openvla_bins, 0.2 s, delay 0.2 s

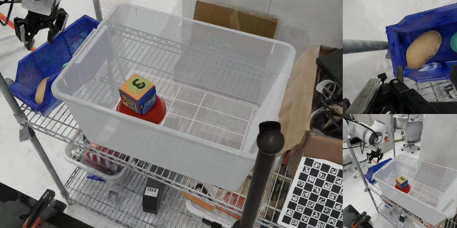R -366 -197 981, -35 58 74, 69 -37 62, 64. Camera 907, 0 -60 -80

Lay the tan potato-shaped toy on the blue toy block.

127 137 140 125 131 129 183
